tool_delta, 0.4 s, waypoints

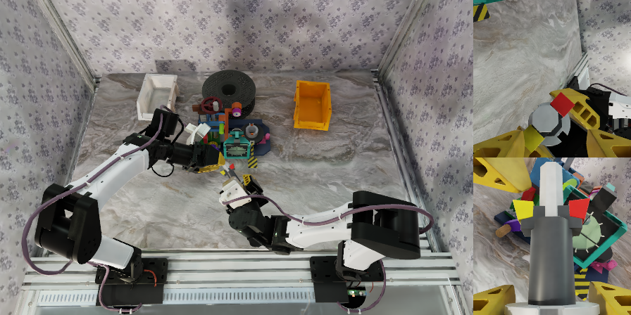R -6 811 375, -29 26 92, 81 -45 38, 43. L -63 762 412, 89 45 -4, 44 -88 -17, 35. Camera 947, -1 87 49, 100 1 0

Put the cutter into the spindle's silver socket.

R500500500500500500489 L506495514502503500499
